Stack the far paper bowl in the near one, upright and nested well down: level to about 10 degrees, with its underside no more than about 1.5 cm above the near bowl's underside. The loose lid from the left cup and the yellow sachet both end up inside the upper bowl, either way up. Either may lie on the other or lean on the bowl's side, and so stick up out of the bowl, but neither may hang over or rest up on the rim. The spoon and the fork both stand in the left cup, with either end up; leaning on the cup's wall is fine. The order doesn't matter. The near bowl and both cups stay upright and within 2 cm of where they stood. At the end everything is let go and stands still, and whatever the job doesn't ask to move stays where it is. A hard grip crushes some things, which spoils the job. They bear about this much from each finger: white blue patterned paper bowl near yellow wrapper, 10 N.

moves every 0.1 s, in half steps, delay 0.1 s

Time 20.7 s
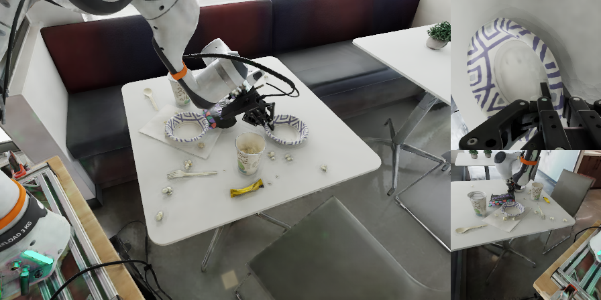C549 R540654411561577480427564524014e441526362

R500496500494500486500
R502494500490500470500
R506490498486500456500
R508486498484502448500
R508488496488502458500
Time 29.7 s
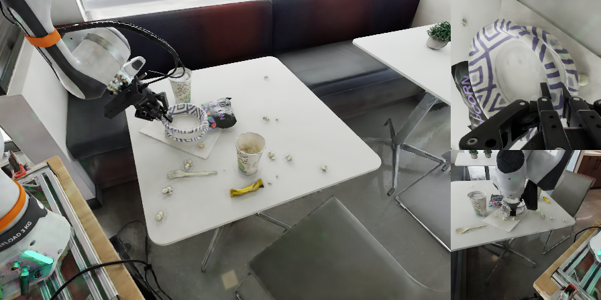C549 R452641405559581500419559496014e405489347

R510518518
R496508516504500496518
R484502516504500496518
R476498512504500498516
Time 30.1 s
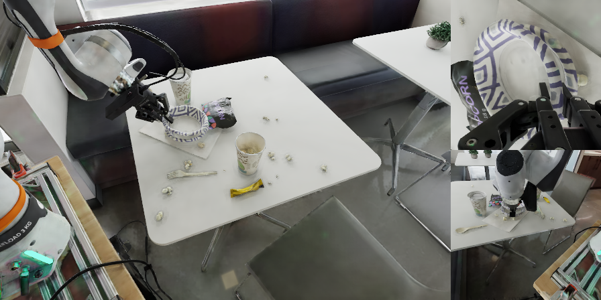C549 R452642406559581500419559497020e405490349

R468480510504500496507
R464462504
R472460500
R482464494
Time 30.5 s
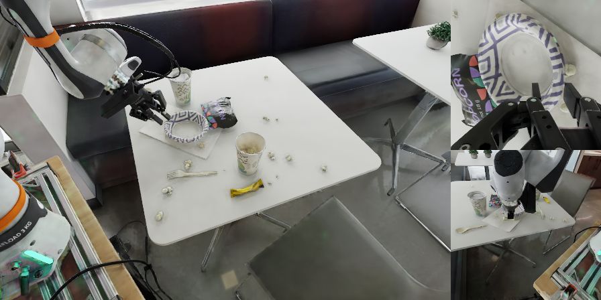C549 R447642408558582502418558497032e404490348

R494472486498502494500
R500480484496502494500
R502484484496502494500
R502486484496502494500
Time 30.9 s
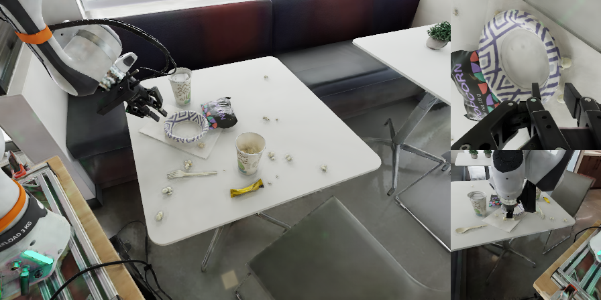C549 R445639409558582503418558498032e403488346

R500488488496500494500
R498490494
R500494498
hold
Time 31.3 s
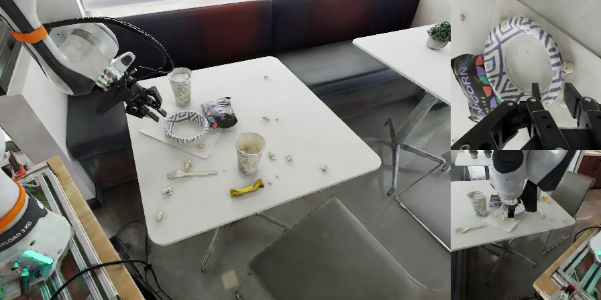C549 R445638407560580501420560497032e402487345

hold
hold
hold
R506464512502504508492
R510424522502506514492
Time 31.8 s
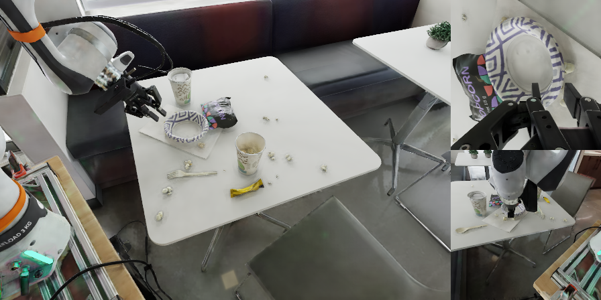C549 R445637407560580501420560497031e402487344

R522396548504510526493
R532384570508512534500
R540402586510512538500
R540430596510510538500
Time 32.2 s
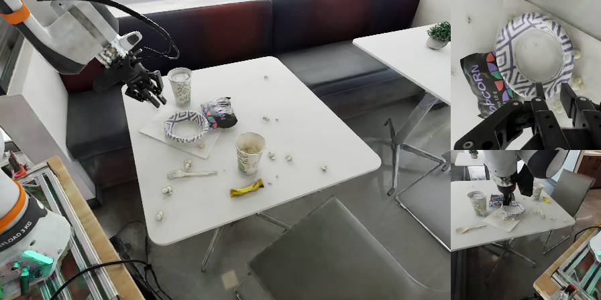C549 R448624412549587496413550503024e402483336

R534462590510508532500
R536488596508508530500
R538504602506508528500
R542514604504508526500
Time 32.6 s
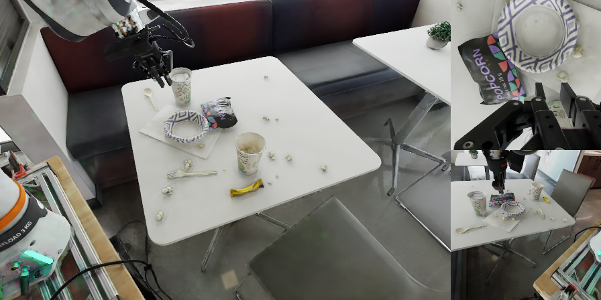C549 R452615422533595498406533510024e404482333

R550518608502510528500
R552520610502512528500
R552518608502512526500
R544520588502508518500
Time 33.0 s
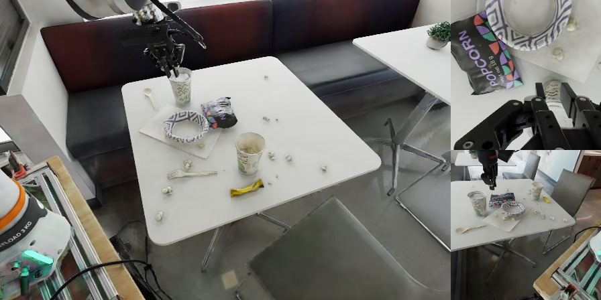C549 R456614433518598499403518516024e408486340

R538518578502506516500
R534516568500506514500
R532512562500506514500
R534510558500506512500
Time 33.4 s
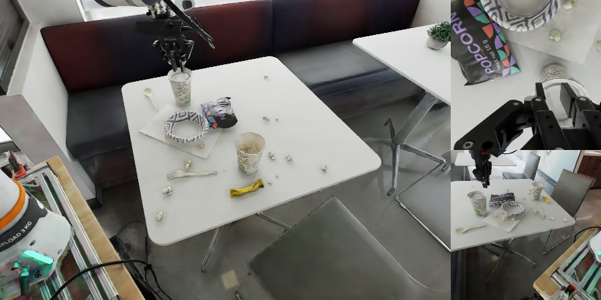C549 R459614442509600499402509518024e412490346

R532512552502506510500
R530514546502506508500
R528514542502506508500
R526514538500506508500
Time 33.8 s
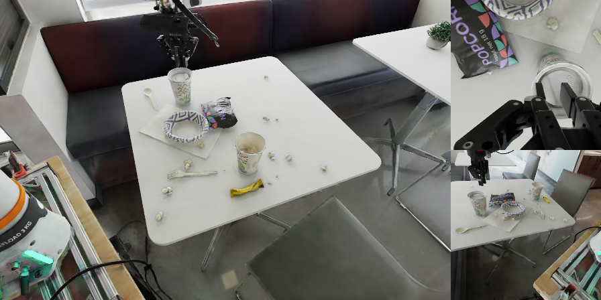C549 R461613447504600499402504520024e415493349

R528514538500506508500
R528514536500504506500
R526516530
R524518524
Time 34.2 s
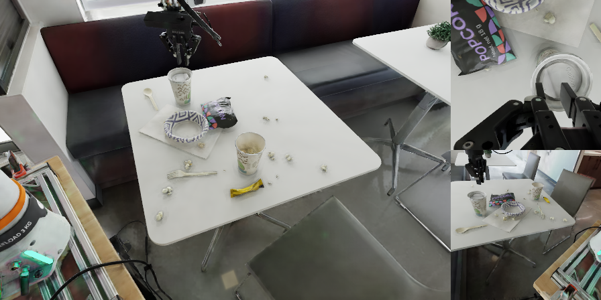C549 R462612449501600499402501522024e417495351

R520518520
R520518518
R518518516
R518516514
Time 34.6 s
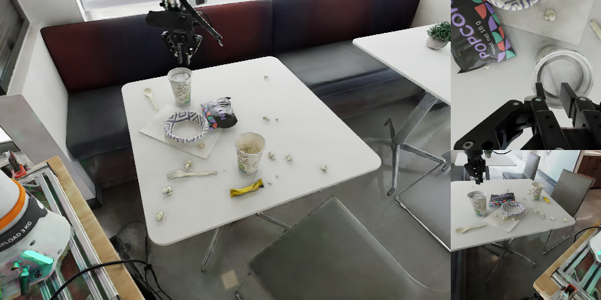C549 R463613451500600499402500522024e417496352

R514512510
R508506506
hold
R498496500
